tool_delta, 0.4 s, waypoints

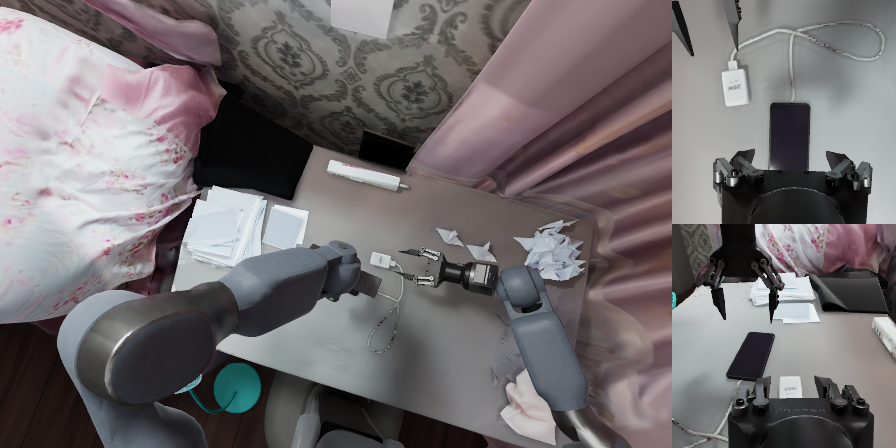R 177 927 55, -83 52 21, 25 0 97, 54. L 19 924 16, 6 100 -3, -39 0 -92, 88. Camera 1021, 0 99 17, 100 0 0

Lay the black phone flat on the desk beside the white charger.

R499499500500500500499 L500500488500500500499
